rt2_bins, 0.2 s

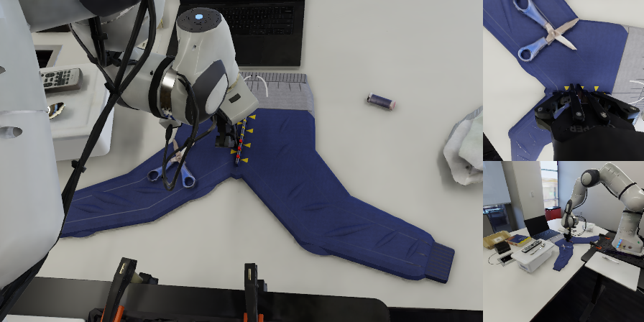R 547 -23 28, 0 0 -100, 100 -6 0, 12. Camera 4 -199 850, 51 16 -85, 9 -99 -13

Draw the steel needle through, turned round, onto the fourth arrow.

0 128 128 127 128 128 128 221
